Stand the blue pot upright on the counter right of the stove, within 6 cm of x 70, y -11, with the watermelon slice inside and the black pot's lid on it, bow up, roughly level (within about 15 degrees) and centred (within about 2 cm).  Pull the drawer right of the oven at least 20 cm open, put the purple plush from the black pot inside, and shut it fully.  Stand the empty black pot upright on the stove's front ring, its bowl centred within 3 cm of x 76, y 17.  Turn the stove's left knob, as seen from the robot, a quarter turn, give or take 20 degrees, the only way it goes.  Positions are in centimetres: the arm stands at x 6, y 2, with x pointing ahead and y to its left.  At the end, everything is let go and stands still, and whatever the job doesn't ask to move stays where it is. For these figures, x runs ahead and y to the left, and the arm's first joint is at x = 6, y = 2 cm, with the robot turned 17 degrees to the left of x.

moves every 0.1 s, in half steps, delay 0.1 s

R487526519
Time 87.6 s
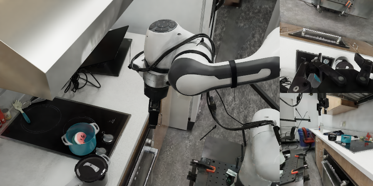C541 R511681421496600503491502400088e630608393

R471554537499498498500
R449592567499496498500
R432622590499494496500
R408630602500492494500
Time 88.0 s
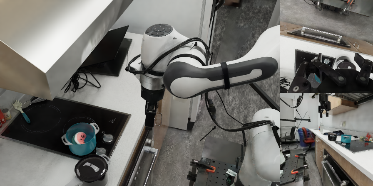C541 R507688425495600502492501400088e625606394

R391628603500492494500
R363604595502490493500
R341580588502490493500
R320556579500490494500
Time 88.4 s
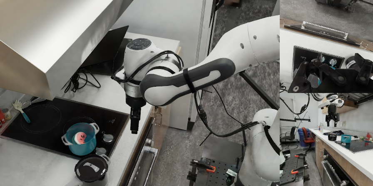C541 R493706437496600501495501400088e604603401

R306542571500492494500
R301544569498492494500
R302550566496492495500
R322560562495492494500
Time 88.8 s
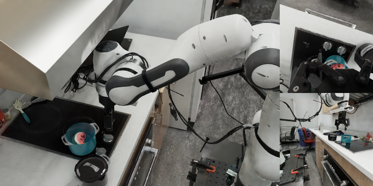C541 R469713447497600503499502400088e578607408

R342566561495492494500
R375558554495494494500
R401548547493496495500
R435526532493498495500
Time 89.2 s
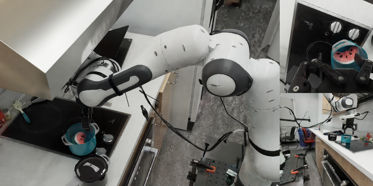C541 R448722455499600503502503400088e557617413

R460508518495498497500
R477496507495498497500
R487490500494498500500
R492490499494498500500
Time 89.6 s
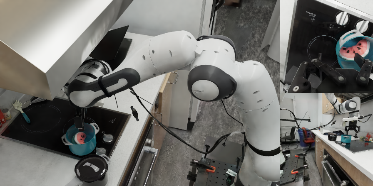C541 R443726458500600502503502400088e550623416

R495494497494498500500
R496496498
hold
R497502500
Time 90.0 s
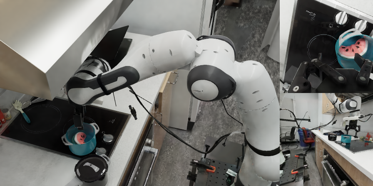C541 R442724458500600500503500400088e549623416

R497504500
hold
hold
hold
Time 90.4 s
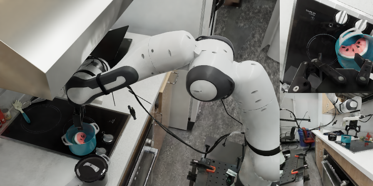C541 R441725458500600500504500400088e549623417

hold
hold
R501510502500502500460
R503522503500502500460
R503530503500502500460
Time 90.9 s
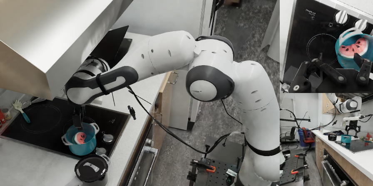C541 R441725458500600500504500400080e549624417

R501534504500500500460
R500526503501500502460
R497516503503500503460
R494508502503500503460
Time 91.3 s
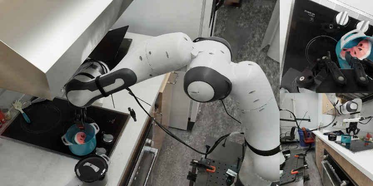C541 R442729458502600499503499400040e548625417

R496502501503500503464
R496502501503500503474
R494502502503500503484
R496502501503500503494
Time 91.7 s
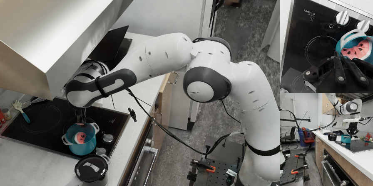C541 R442729458502600499503499400005e547625417

hold
R501504502
R503506500
R504478499
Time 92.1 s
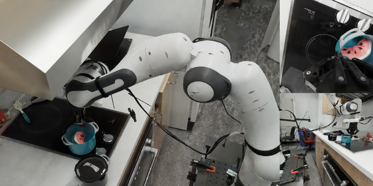C541 R441729458500600500503500400004e547625417

R504452499
R506434500
R507418499
R509430498
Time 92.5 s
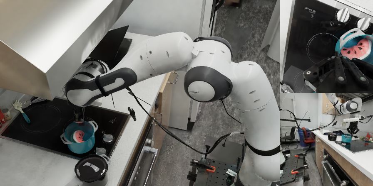C541 R440726458499600500503500400004e548624417

R512446498
R513466497
R514478498
R513480500
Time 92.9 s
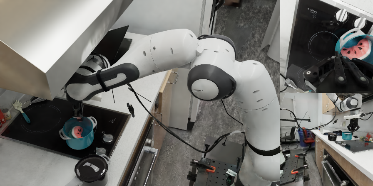C541 R440721458498600500503500400004e550623417

R513480500
R510480499
R507484502
R504490502
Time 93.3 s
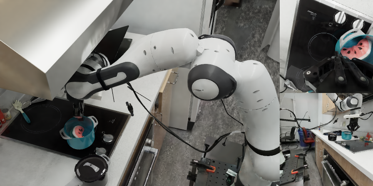C541 R441719458500600499503499400004e550622417

R503496503
hold
hold
hold
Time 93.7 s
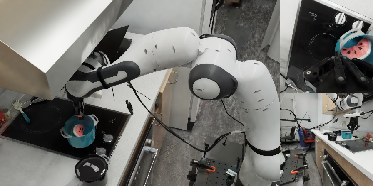C541 R442718458500600500504500400004e550622416

hold
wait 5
R519500531
R540498563
R571494608
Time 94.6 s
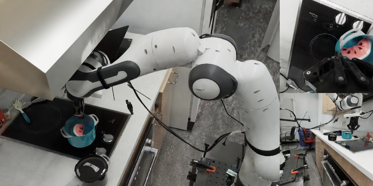C541 R442718460501600501503501400004e551622417

R594490638
R610488654
R615486654495496504496
R614490647495496504496
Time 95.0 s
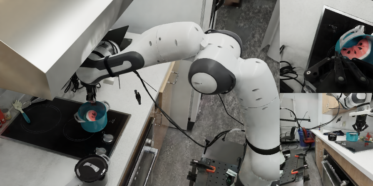C541 R454718482502600502501502400004e554621422

R611494640494494505496
R604504635494494505496
R600510633492494506496
R592516629492496506496
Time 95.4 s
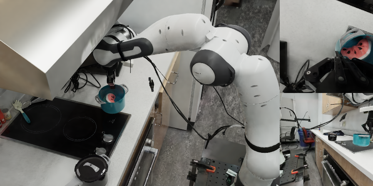C541 R472717506503600503501503400004e558621429

R583522626494496508496
R562524610494496508496
R539524595495496510496
R513540565495494510496
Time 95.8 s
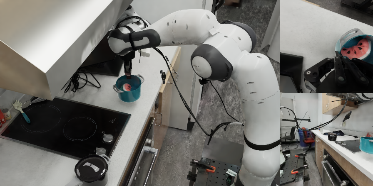C541 R490719527504600501501501400004e561622435

R497554542496494508496
R484558524496494508496
R476556515498496510496
R476538512498496510496
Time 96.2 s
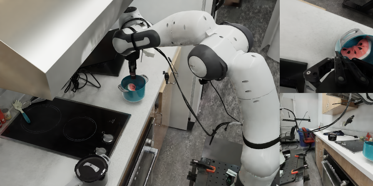C541 R492726530505600501502501400004e560625439

R478522511498496510496
R478508508498496510496
R478500508499498511496
R478500508499498511496
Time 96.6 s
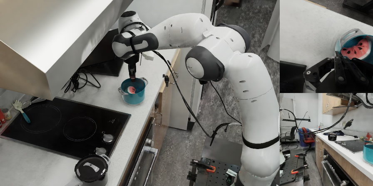C541 R492729531505600501502501400004e559627440

R480502507498498510496
R485502504496498508496
R490504506498498507496
R495504507
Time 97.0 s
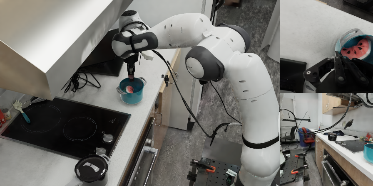C541 R489729531501600500503500400004e559627440

R498504504
hold
hold
hold
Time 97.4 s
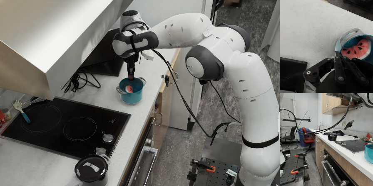C541 R489729532500600500503500400004e559627441

hold
hold
hold
R503498500502500499540
R503496500502500499540
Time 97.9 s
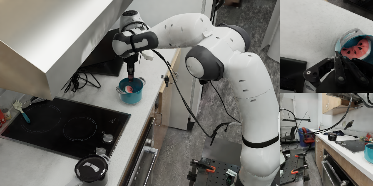C541 R489729532500600500503500400004e559627441

R502466496500500497539
R502436493499500498530
R498420470499504498520
R500412448497506497511
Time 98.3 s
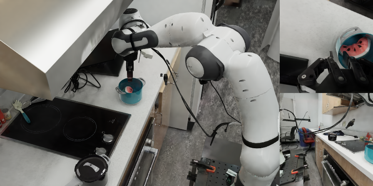C541 R487726533499600501503501400038e559627440

R494430403499514496500
R488452368498522494500
R484476330498526494500
R489492308498530491500
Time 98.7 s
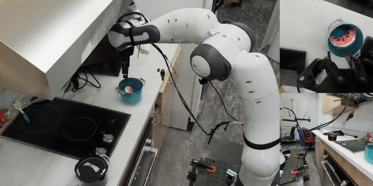C541 R482716523497600500497500400045e561622435

R492498299501532492500
R493498301505532493500
R496498304506532495500
R499496307505532496500
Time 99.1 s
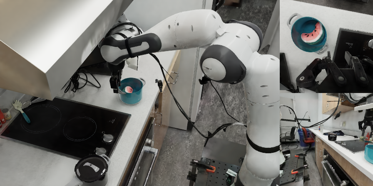C541 R474715495499600498483497402045e564615424

R500496311505532496500
R499496314505532496500
R498498318507532496500
R495498321507532496500
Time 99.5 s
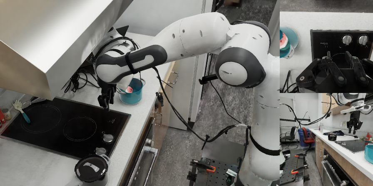C541 R468714467499600497468497405045e569611415

R493500322507532496500
R493500325507532496500
R491502329507534496500
R489506333507534496500
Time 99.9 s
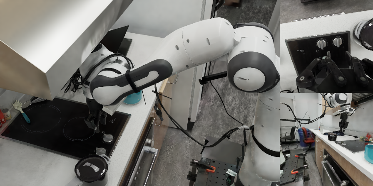C541 R461714438499600497454497411045e571609408

R492510349509530498500
R493514365509528498500
R498516396509524498500
R499518422507520499500
